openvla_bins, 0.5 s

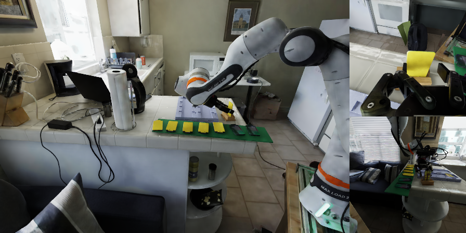R 306 -38 965, 87 37 32, 15 42 -89, 66. Camera 460, 1 -89 -45

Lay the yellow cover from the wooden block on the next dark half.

130 131 129 130 134 114 192
